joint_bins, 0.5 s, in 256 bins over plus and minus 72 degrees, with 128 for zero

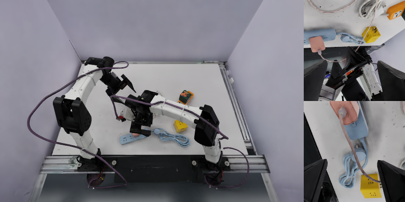R joints 61 116 104 -72 -10 -23, 170 35 114, -9 17 -98, 99 -7 -11, 81. L joints -10 108 102 -79 30 -48, 318 139 188, -3 -50 -87, 60 -70 39, 85. Camera -112 12 853, 52 0 -86, -1 -100 0

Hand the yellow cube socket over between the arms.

103 110 101 127 134 163 229 118 113 113 137 116 176 239
